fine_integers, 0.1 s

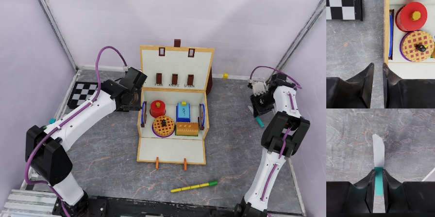R 490 -447 41, 27 11 -96, 41 -91 1, 14. L 378 138 193, 58 3 -82, 4 -100 -1, 15. Camera -83 -12 884, 55 3 -83, 8 -100 2
48960,-44740,4131,-29852,-6503,-4494,1412,37765,13837,19255,-29740,-554,-9449,1532

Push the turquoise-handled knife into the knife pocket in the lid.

48240,-41107,9079,-29604,-5976,-6501,0,36589,15022,19481,-29712,-551,-9522,1449
